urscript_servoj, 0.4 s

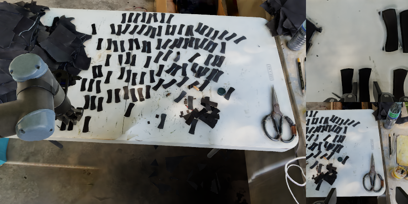R joints -71 -54 -112 -76 81 17, 380 -358 413, 49 0 -87, 0 -100 0, 88. L joints -71 -96 -133 -43 91 18, 411 307 16, -5 0 -100, 0 -100 0, 27. Camera 147 1 753, 43 3 -90, 6 -100 0
servoj([-1.2409, -0.9390, -1.9567, -1.3329, 1.4192, 0.2891]) # right
rq_move(0) # right
servoj([-1.2448, -1.6764, -2.3204, -0.7582, 1.5846, 0.3159]) # left
rq_move(177) # left

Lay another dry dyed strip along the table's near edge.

servoj([-1.2446, -1.6360, -2.3042, -0.8121, 1.5842, 0.3161]) # left
rq_move(178) # left
